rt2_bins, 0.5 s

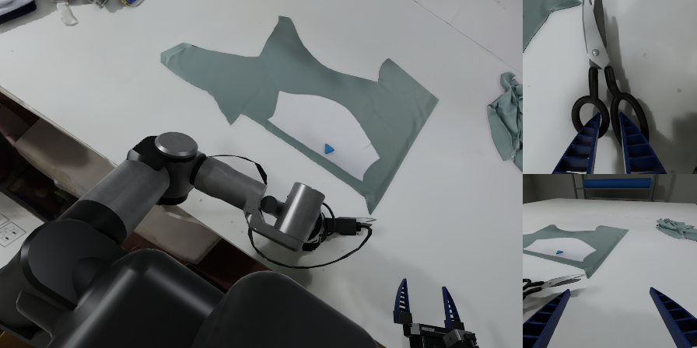R 342 -413 153, 89 37 -26, 38 -92 0, 102. L 341 -137 42, 25 -39 -88, -84 -54 0, 25. Camera 113 88 877, 31 -3 -95, 54 -82 20

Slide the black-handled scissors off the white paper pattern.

0 128 128 128 128 128 128 0 126 126 108 127 128 128 255
